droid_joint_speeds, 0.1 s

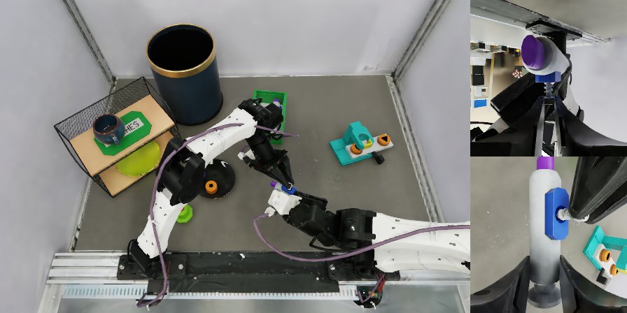R joints 75 51 31 -30 40 -14, 162 -134 126, 73 32 -61, 68 -39 62, 32. L joints -45 128 114 -81 44 -86, 202 -88 162, -53 -46 -71, 68 -74 -4, 13. Camera -157 31 965, 48 3 -87, 1 -100 -3

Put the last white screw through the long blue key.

[0.00, 0.00, 0.00, 0.00, 0.00, 0.00, 1.00, 0.00, -0.02, -0.09, 0.07, 0.00, 0.00, 1.00]
